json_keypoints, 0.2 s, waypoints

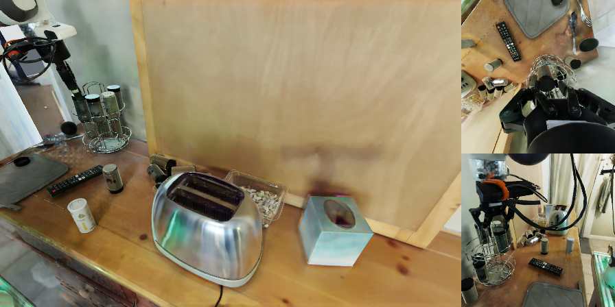R 512 225 240, 15 -10 -98, 49 87 -1, 56. Camera 81 -555 536, 74 34 -57, 45 -89 5
{"arm": {"points": [493.8, 237.0, 357.8, 493.8, 191.9, 240.4, 530.8, 257.8, 239.4]}}

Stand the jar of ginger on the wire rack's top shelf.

{"arm": {"points": [492.2, 266.9, 383.9, 483.6, 215.6, 266.8, 533.9, 290.2, 265.0]}}
